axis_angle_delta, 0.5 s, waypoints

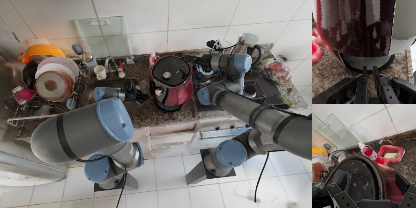R 492 -181 334, 65 57 -50, 24 -78 -57, 87. L 408 60 135, 25 -77 -59, -95 -31 -1, 13. Camera -148 41 968, 51 -3 -86, -10 -99 -2

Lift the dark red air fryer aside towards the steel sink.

right position: 0.0 0.1 -0.6; rotation: -0.36 0.25 0.90 0.1
left position: 0.2 -0.5 -0.1; rotation: 0.43 0.25 0.87 0.1; gripper: 1.2
